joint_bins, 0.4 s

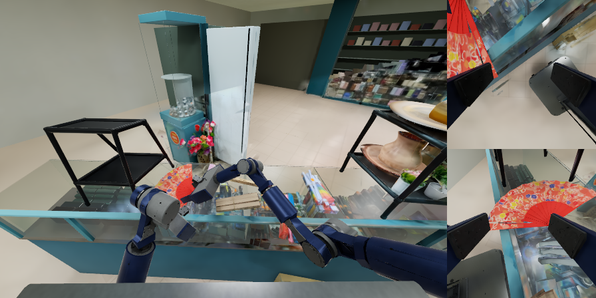R joints -52 107 65 -63 36 69 -40, 547 146 116, 20 71 -67, 94 -33 -7, 86. L joints -91 -121 140 -122 33 126 12, 415 150 78, 27 -11 -96, -61 -79 -8, 86. Torso joints 646. Base. Camera 111 0 658, 82 0 -58, -1 -100 0

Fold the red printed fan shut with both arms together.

128 128 128 128 128 128 128 255 128 128 128 128 128 128 128 255 128 144 129 128
